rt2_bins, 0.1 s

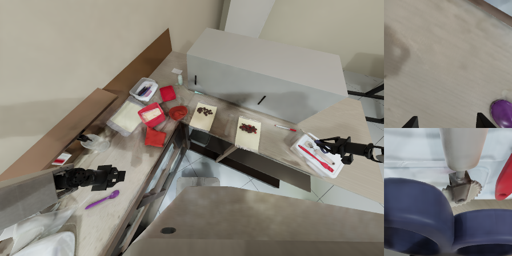R 360 -686 130, 50 36 -79, -60 80 -1, 33. L 168 451 138, 3 -12 -99, -100 -7 -2, 39. Base. Camera 161 63 741, 43 1 -90, 1 -100 -1

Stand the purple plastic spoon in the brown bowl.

0 125 116 129 127 129 129 255 121 137 128 129 129 133 141 128 128 128
